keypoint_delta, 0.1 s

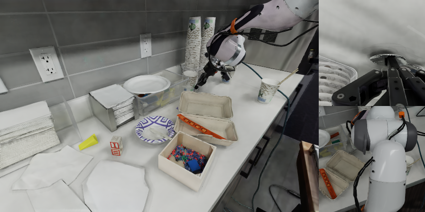R 227 413 862, -47 87 13, -26 1 -97, 0. Camera 430, 0 54 84, 100 0 0

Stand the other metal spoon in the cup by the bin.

R509498501519511487522511486
